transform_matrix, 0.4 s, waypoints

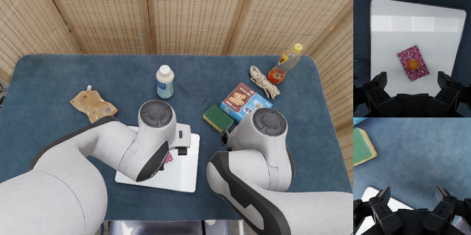R 391 -206 111, 0 0 -100, -90 -44 0, 78. L 405 28 101, -1 1 -100, -100 -1 1, 85. Camera 231 -4 852, 37 -3 -93, 1 -100 3
right matrix: 0.440 -0.898 -0.002 0.391 -0.898 -0.440 -0.002 -0.206 0.001 0.002 -1.000 0.111; gripper: 0.078
left matrix: 0.011 -1.000 -0.013 0.405 -1.000 -0.011 0.006 0.028 -0.006 0.013 -1.000 0.101; gripper: 0.085

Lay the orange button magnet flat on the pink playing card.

right matrix: 0.440 -0.898 0.000 0.391 -0.898 -0.440 -0.001 -0.206 0.001 0.000 -1.000 0.111
left matrix: 0.009 -1.000 -0.001 0.401 -1.000 -0.009 0.003 0.031 -0.003 0.001 -1.000 0.139
